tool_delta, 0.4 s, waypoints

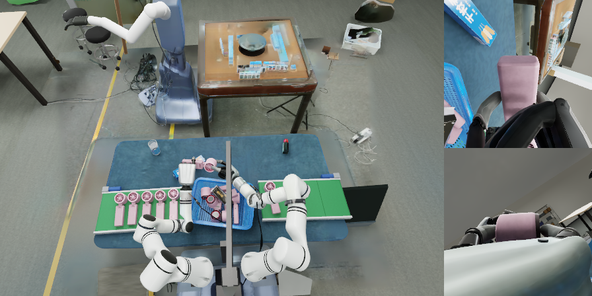R -68 1123 617, -87 -41 27, -2 57 82, 57, tips -1 89 130, -12 134 155, -14 79 84, -31 80 76, -48 86 70. L -175 1133 626, 38 52 76, 2 -83 56, 45, tips 16 87 129, 34 131 146, 27 79 92, 41 82 80, 57 89 63. Camera 1394, -2 84 54, 100 2 0

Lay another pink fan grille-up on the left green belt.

R500500501500499500526t500492506i500509500r500500500 L500500500500500500455
